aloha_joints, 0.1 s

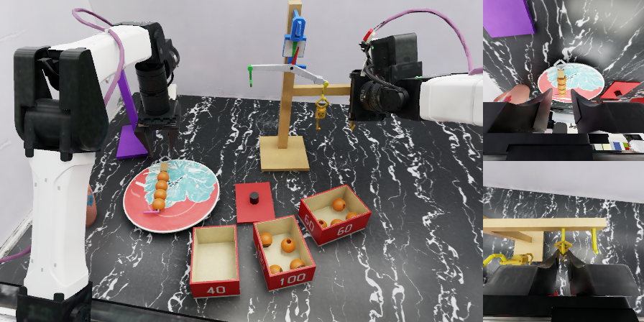R joints 21 108 80 -4 9 7, 513 -138 155, 85 14 -51, 15 -99 -1, 17. L joints -2 128 118 -80 -4 -15, 401 293 88, 0 5 -100, 23 -97 -5, 41. Camera -106 12 552, 72 13 -68, 16 -99 -2
[-0.031, 2.239, 2.067, -1.393, -0.069, -0.263, 0.45, 0.363, 1.877, 1.402, -0.074, 0.164, 0.127, 0.18]

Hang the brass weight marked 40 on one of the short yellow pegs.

[-0.031, 2.239, 2.067, -1.393, -0.069, -0.263, 0.46, 0.376, 1.851, 1.205, 0.300, 0.208, 0.091, 0.00]
